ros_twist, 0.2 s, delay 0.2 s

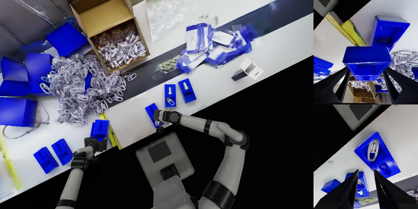R 392 -153 74, 2 -1 -100, 58 81 0, 39. L 434 256 118, 34 -19 -92, 49 87 0, 79. Camera 380 -109 1079, 10 -5 -99, -44 -90 0

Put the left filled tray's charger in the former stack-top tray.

right_twist: {linear: {x: 0.031, y: -0.086, z: 0.004}, angular: {x: -0.07, y: -0.06, z: 0.12}}
right_gripper: {position: 0.040}
left_twist: {linear: {x: -0.018, y: -0.096, z: -0.001}, angular: {x: 0.01, y: -0.01, z: 0.17}}
left_gripper: {position: 0.074}
